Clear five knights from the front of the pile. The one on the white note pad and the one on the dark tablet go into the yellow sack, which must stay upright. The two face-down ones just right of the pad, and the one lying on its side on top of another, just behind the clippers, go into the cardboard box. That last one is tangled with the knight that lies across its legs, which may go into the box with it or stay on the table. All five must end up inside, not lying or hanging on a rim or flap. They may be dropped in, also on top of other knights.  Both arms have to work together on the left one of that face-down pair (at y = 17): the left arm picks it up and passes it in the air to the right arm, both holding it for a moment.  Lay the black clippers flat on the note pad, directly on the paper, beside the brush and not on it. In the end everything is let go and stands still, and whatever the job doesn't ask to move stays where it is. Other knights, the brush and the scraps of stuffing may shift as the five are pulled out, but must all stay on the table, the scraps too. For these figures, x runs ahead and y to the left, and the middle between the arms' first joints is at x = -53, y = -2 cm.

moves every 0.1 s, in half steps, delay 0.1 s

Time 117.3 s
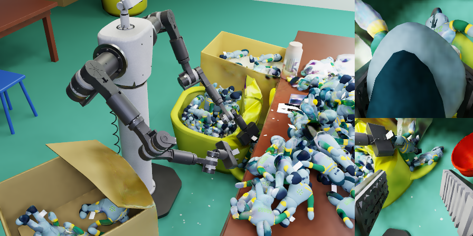C534 R577820627549559564536553423046e471743546 L627872710554583489428539443045e529768765

L494508500
L494508500
L496508499
L496506501
L496504501
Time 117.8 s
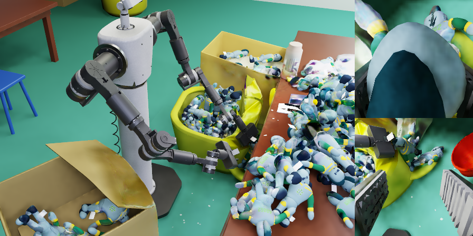C534 R577820627549559564536553423046e471743546 L626873711554583489428539443045e528768764

L496506501
L496506501
L496504499
L496504499
L496506501
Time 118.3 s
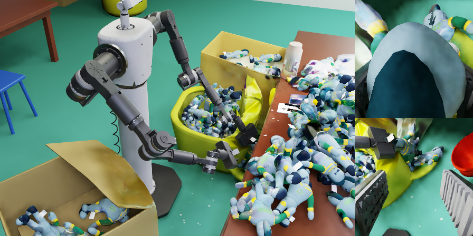C534 R577820627549559564536553423046e471743546 L625874711554583489428539443045e528768764

L496506501
L496506501
L498506501
L496506499
L497502499
